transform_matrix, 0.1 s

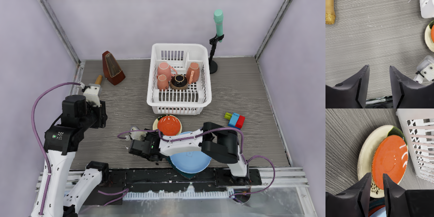R 198 52 58, 79 7 -61, 58 -44 69, 20. L 197 272 267, 76 -12 -64, -16 -99 0, 33. Camera -176 16 958, 50 1 -87, -1 -100 -2
right matrix: 0.219 0.576 0.787 0.198 0.896 -0.438 0.072 0.052 0.386 0.690 -0.612 0.058; gripper: 0.020
left matrix: 0.628 -0.164 0.761 0.197 -0.107 -0.986 -0.125 0.272 0.771 -0.003 -0.637 0.267; gripper: 0.033

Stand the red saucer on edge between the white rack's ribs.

right matrix: 0.221 0.582 0.783 0.196 0.898 -0.435 0.070 0.052 0.381 0.687 -0.619 0.056; gripper: 0.019
left matrix: 0.628 -0.163 0.761 0.197 -0.106 -0.987 -0.124 0.272 0.771 -0.002 -0.637 0.266; gripper: 0.032
